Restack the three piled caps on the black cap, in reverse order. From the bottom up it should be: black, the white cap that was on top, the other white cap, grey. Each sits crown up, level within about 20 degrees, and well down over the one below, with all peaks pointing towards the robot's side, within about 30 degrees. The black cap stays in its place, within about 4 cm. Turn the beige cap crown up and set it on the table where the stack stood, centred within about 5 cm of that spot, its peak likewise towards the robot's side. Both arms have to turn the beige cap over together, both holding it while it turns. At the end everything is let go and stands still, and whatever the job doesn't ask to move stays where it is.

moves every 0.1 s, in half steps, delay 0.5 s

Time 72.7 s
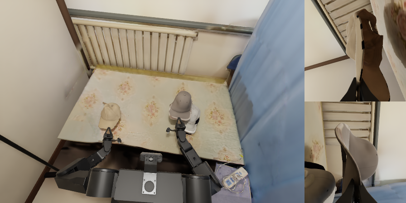C552 R558754406498487599498401487004e603760294 L418780398496488599463593510004e380740303

R533546486494508500496
R520558495492504498496
R510554497
R508560498494502498496
R504560496492502500496
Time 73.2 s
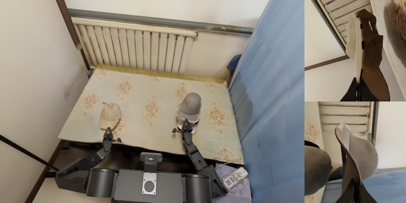C552 R572752400508485599498401485004e608758287 L418780398496488599463593510004e380740303

R496554498492502500496
R494544498
R494540498
R494538496
R492542496
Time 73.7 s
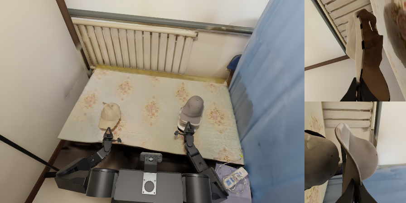C552 R576759400510486599497401486004e608758284 L418780398496488599463593510004e380740303

R490542497
R490538497494500500496
R490532497
R490526497
R490524497
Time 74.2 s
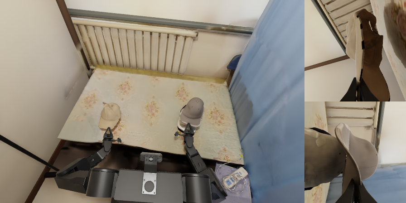C552 R577763400511487598496401487004e607759284 L418780398496488599463593510004e380740303

R492522496
R490522495
R494518496
R496512498
hold
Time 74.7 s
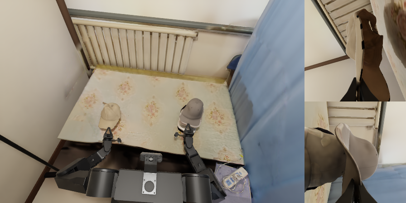C552 R577766400512487599496401488004e606760284 L418780398496488599463593510004e380740303

hold
hold
hold
R496514498498498502496
R494530496496498502496
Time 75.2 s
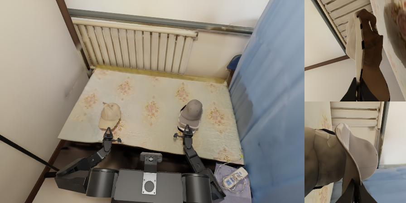C552 R576769399511489599497401490004e605761284 L418780398496488599463593510004e380740303

R494542496494498502496
R496544498494498502496
R500536498
R502522500
R502516500
R502516500
R502518502
